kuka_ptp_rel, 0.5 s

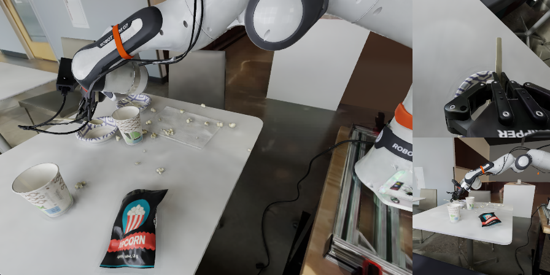R joints 16 72 5 -53 29 160 113, 871 301 82, 52 41 -75, 78 -58 22, 11. Camera 173 530 447, 46 -64 -62, -82 -57 -3

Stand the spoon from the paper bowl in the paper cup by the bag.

PTP_REL {A1 -13.37, A2 -8.28, A3 24.18, A4 -15.29, A5 12.40, A6 9.16, A7 -20.62}
GRIP(0.0)
